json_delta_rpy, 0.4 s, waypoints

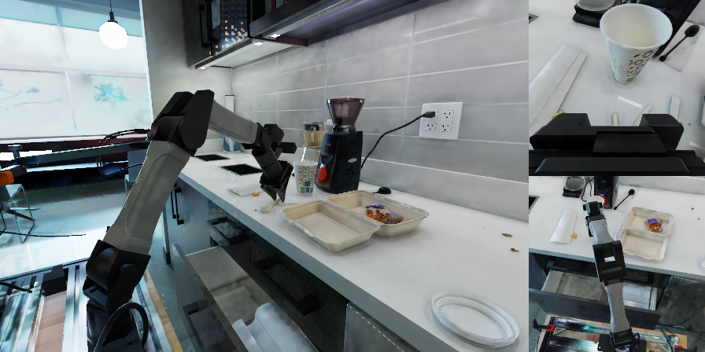R 511 201 15, 62 21 -76, 33 -94 1, 29. Camera -1 -460 287, 55 80 -23, 82 -57 -1

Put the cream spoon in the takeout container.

{"arm": {"position": {"x": 1.2, "y": -0.3, "z": 0.9}, "rotation": {"roll": 0.1, "pitch": -0.2, "yaw": -0.1}, "grip": 0.00}}
